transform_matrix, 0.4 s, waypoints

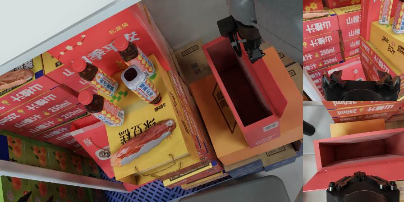R 517 -294 -18, 0 6 -100, 100 0 0, 0. L 298 455 39, 76 -30 -58, -38 -93 0, 89. Camera 76 -224 890, 42 26 -87, -20 -91 -36
right matrix: -0.003 1.000 -0.004 0.517 0.998 0.004 0.062 -0.294 0.062 -0.004 -0.998 -0.018; gripper: 0.000
left matrix: 0.535 -0.375 0.757 0.298 -0.220 -0.927 -0.304 0.455 0.816 -0.004 -0.578 0.039; gripper: 0.089

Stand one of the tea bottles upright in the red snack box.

right matrix: 0.059 0.998 0.027 0.558 0.956 -0.065 0.287 -0.188 0.289 0.009 -0.957 0.095; gripper: 0.056
